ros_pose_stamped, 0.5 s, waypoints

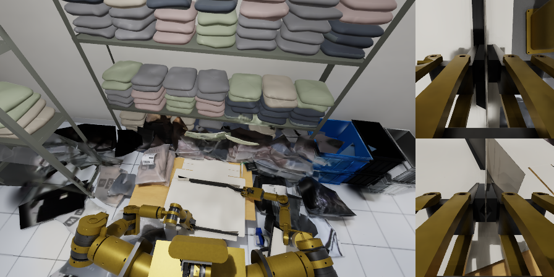R 555 -243 35, 36 76 -55, 92 -38 7, 1. L 244 73 40, -3 -25 -97, -100 10 0, 3. Camera -92 -16 1418, 65 3 -76, 7 -100 3
right_pose: {position: {x: 0.5553, y: -0.2433, z: 0.0354}, orientation: {x: -0.722, y: -0.501, z: -0.413, w: 0.238}}
right_gripper: {position: 0.0011}
left_pose: {position: {x: 0.2437, y: 0.0727, z: 0.0399}, orientation: {x: 0.667, y: -0.734, z: 0.083, w: 0.094}}
left_gripper: {position: 0.0034}

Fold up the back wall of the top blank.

right_pose: {position: {x: 0.5573, y: -0.2458, z: 0.0314}, orientation: {x: -0.705, y: -0.534, z: -0.416, w: 0.209}}
right_gripper: {position: 0.0000}
left_pose: {position: {x: 0.2419, y: 0.0715, z: 0.0399}, orientation: {x: 0.663, y: -0.738, z: 0.082, w: 0.096}}
left_gripper: {position: 0.0000}
